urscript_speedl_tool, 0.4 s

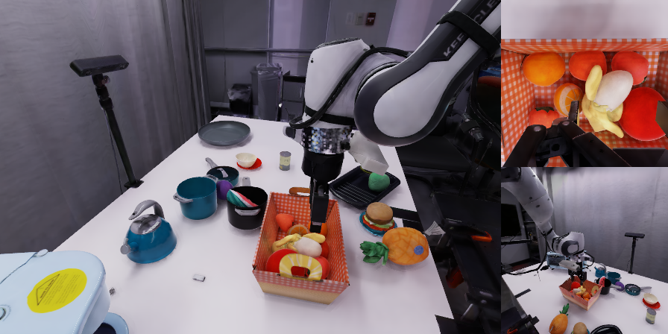R 139 386 433, 1 100 -6, -20 -6 -98, 76. Camera 525, 0 51 86, 100 0 0

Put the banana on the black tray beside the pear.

speedl(in_tool([0.005, -0.001, 0.099, 0.00, 0.00, 0.00]), a=5)
rq_move(34)
